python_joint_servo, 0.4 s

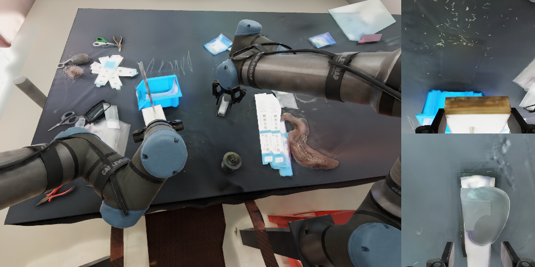R joints -63 -120 -94 -63 101 55, 575 -252 43, -19 9 -98, -48 -88 1, 54. L joints -135 -108 -117 -19 121 132, 430 33 143, 62 11 -78, -18 98 0, 69. Camera 124 -17 656, 45 -15 -88, -17 -98 8
right.servo_j([-1.099, -2.103, -1.648, -1.091, 1.767, 0.952])
right.gripper.move(0.054)
left.servo_j([-2.352, -1.886, -2.037, -0.329, 2.118, 2.312])
left.gripper.move(0.069)

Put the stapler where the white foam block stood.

right.servo_j([-1.108, -2.074, -1.612, -1.153, 1.771, 0.942])
right.gripper.move(0.088)
left.gripper.move(0.058)
